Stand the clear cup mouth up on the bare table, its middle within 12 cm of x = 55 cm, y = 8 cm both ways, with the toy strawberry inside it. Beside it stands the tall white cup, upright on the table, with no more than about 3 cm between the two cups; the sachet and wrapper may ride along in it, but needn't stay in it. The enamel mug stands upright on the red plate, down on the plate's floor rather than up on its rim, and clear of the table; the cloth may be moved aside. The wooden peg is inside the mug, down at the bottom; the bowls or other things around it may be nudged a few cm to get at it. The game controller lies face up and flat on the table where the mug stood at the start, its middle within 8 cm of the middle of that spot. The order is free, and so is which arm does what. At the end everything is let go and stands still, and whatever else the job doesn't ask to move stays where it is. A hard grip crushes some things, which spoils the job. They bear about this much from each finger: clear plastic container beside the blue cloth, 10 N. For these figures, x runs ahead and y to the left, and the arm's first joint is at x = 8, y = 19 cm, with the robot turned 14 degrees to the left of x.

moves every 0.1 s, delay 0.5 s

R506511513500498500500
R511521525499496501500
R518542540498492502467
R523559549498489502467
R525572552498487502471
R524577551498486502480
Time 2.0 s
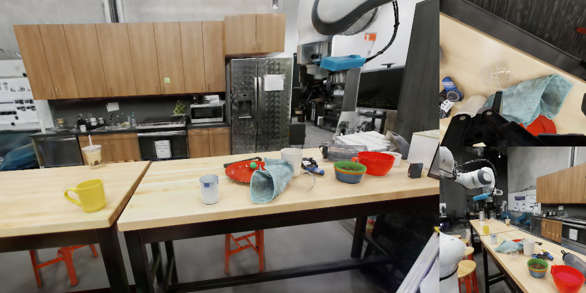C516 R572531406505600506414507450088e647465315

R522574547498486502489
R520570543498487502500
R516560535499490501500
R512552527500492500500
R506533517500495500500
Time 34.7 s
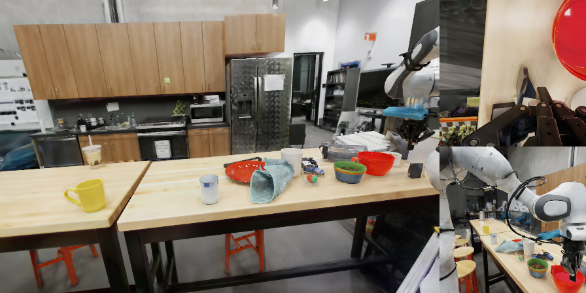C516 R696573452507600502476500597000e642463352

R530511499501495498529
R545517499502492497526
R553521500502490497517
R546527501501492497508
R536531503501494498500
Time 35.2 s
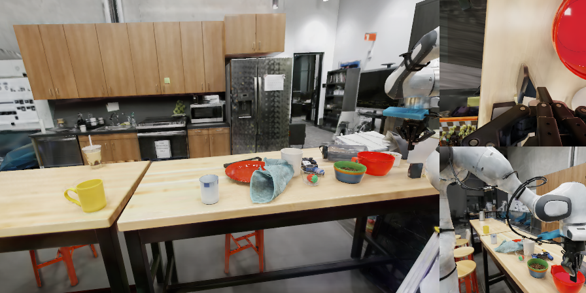C516 R697573452507600502476500597003e643463354

R521524505501496499500
R511515505501497499500
R506506504
R504501503
R502499502
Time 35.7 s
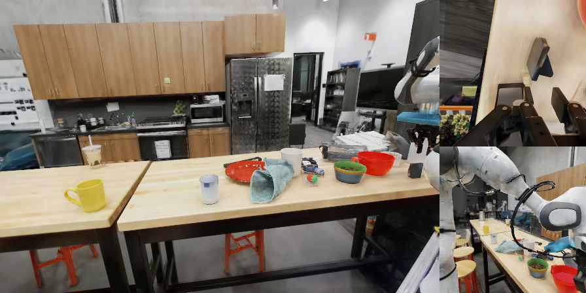C516 R713580451510599504468500595028e644465359

R502500501
hold
hold
hold
R498501500
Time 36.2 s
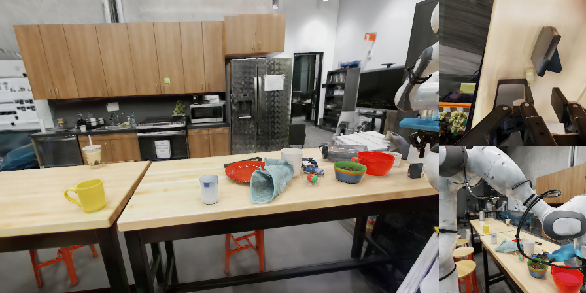C516 R715584452511599504466500594028e645467364

R498501500
R498501500
hold
hold
hold
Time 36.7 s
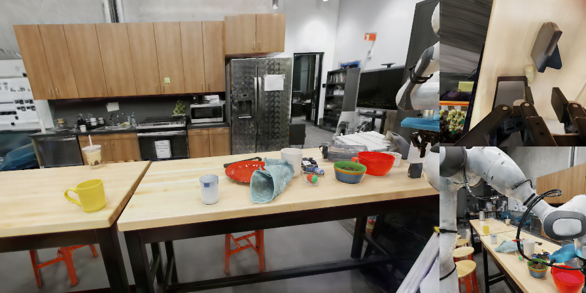C516 R716584452511599505465499594028e645467364

R500510499
R500519499
R501526499
R501530500
R502531500
R502530501
R502528501
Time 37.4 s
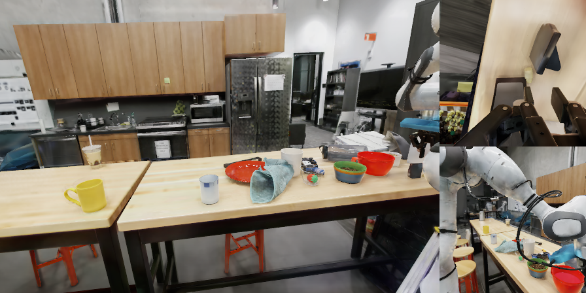C516 R715586452511599505466498594028e645467365

R502525501
R502521501
R501517501
R501511501
R500505501
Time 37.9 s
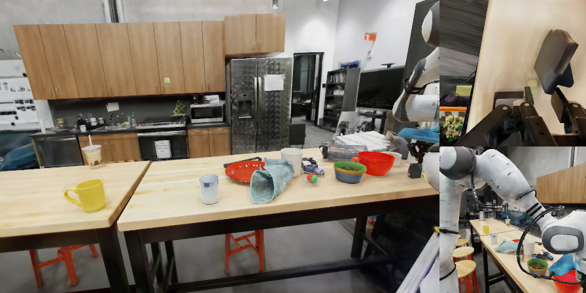C516 R715597452510599505466499594028e646470371

hold
hold
hold
R499500501499499500471
R499500501499499500471
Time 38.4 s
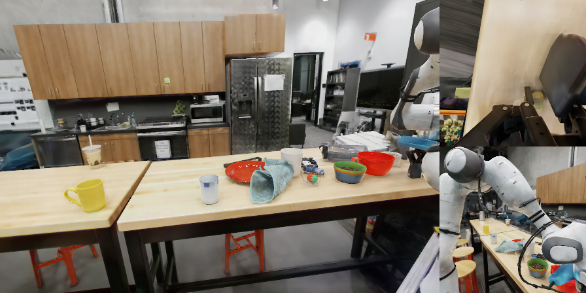C516 R716603452511599505466499594028e647472376

R500500501499500500475
R500500500499500500484
R500500500499500500487
R500500500499500500487
R501500500499500500487
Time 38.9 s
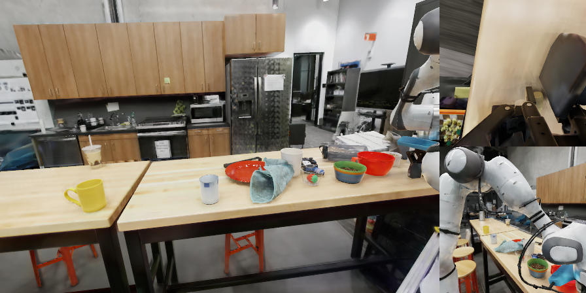C516 R716603452511599505466499594015e647472376

hold
hold
hold
hold
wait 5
R500483499
